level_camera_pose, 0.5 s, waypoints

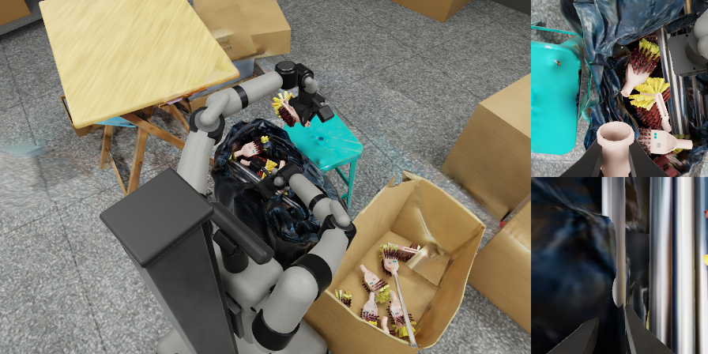R -22 1189 828, -49 84 23, 65 17 74, 14. L 130 909 911, 1 99 -10, -82 -5 -57, 13. Camera 1695, 0 80 60, 100 0 0
R495797457451584523565517574014 L533727478501599490418495443013

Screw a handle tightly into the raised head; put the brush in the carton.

R511769446487578561562459566000 L533727478501599490418495443000
